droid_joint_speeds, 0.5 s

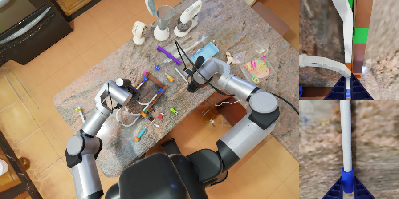R joints -68 -93 80 -95 -99 67 -84, 308 -439 13, -3 0 -100, 21 -98 -1, 16. L joints -82 18 -54 -65 68 77 -86, 454 -101 48, 13 -26 -96, 90 44 0, 8. Camera 223 -84 960, 15 -7 -99, -43 -90 0

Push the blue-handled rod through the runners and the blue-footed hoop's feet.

[-0.13, -0.23, -0.09, -0.31, -0.06, 0.18, 0.07, 1.00, 0.00, 0.00, 0.00, 0.00, 0.00, 0.00, 0.00, 1.00]
